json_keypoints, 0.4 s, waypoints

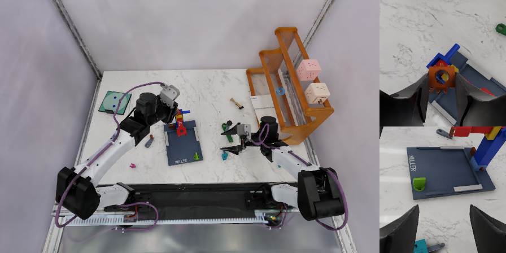R 227 -115 137, 11 98 -14, 97 -8 21, 62. L 338 100 226, 72 -56 -41, -64 -76 -9, 30. Camera -167 28 953, 50 0 -87, -1 -100 -1
{"right": {"points": [214.3, -232.6, 154.3, 187.3, -111.4, 128.4, 267.3, -117.7, 146.0]}, "left": {"points": [251.9, 166.7, 275.8, 322.2, 80.7, 224.0, 354.5, 119.0, 228.6]}}

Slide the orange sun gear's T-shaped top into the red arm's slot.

{"right": {"points": [196.0, -206.9, 138.1, 171.6, -85.0, 113.2, 250.8, -92.8, 131.1]}, "left": {"points": [239.6, 137.7, 267.5, 293.8, 42.5, 217.6, 310.8, 52.4, 221.1]}}
